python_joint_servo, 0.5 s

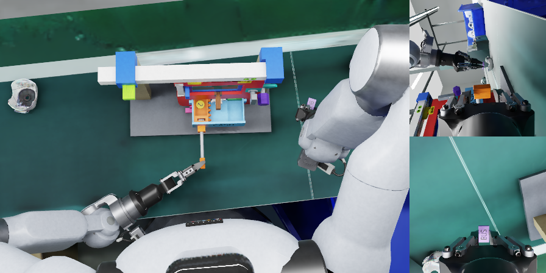R joints -116 -77 26 130 9 -33 -3, 365 -304 76, 41 -14 -90, 39 92 3, 19. L joints 20 -35 91 -103 51 23 -52, 251 -7 88, 44 -90 0, 9 4 -100, 42. Camera 120 -3 1273, 17 -2 -99, -11 -99 0
right.servo_j([-2.033, -1.340, 0.451, 2.268, 0.163, -0.583, -0.061])
right.gripper.move(0.019)
left.servo_j([0.349, -0.604, 1.585, -1.799, 0.886, 0.409, -0.916])
left.gripper.move(0.042)

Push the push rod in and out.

right.gripper.move(0.000)
left.servo_j([0.343, -0.607, 1.584, -1.796, 0.888, 0.398, -0.914])
left.gripper.move(0.000)
